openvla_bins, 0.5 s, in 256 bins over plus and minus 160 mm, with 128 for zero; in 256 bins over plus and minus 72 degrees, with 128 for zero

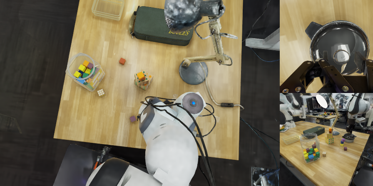R 164 97 1022, 0 20 98, -95 -30 6, 53. Camera 1109, 0 -20 -98

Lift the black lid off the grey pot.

128 128 128 128 128 128 24
